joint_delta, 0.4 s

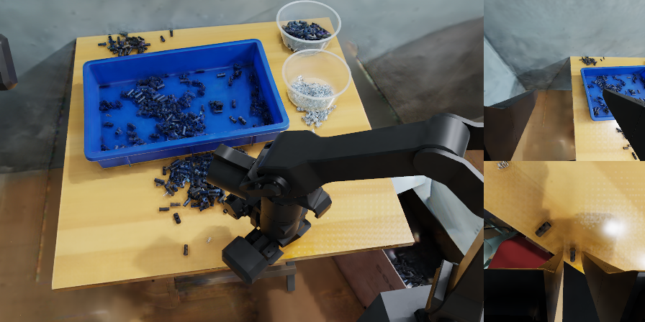R joints 53 98 55 -48 0 17, 162 -90 14, -1 -1 -100, 59 -81 0, 22. L joints 0 69 74 -43 0 0, 351 309 296, 79 -1 -62, -1 -100 0, 85. Camera -118 15 696, 56 -9 -83, -15 -99 1

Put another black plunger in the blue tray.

R499494506491497499478
